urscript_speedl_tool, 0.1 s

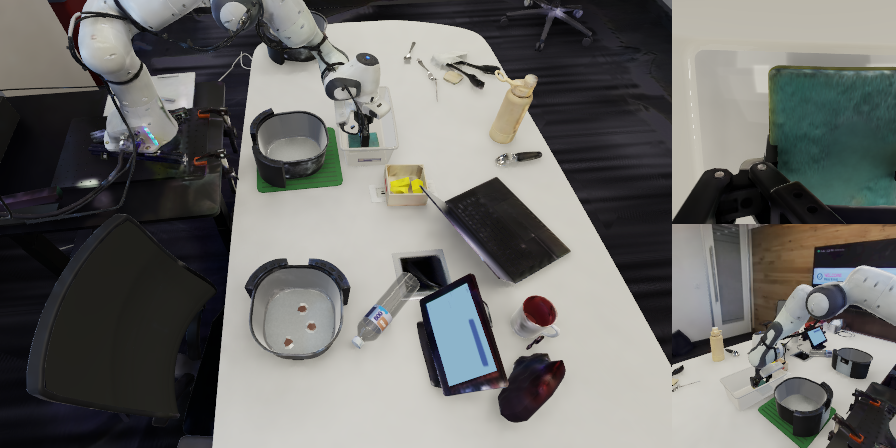R 94 1098 1086, 0 100 -3, -6 3 100, 71. Camera 1120, 0 83 55, 100 0 0

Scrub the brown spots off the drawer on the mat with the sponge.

speedl(in_tool([0.000, 0.000, 0.000, 0.02, -0.03, 0.01]), a=5)
rq_move(166)
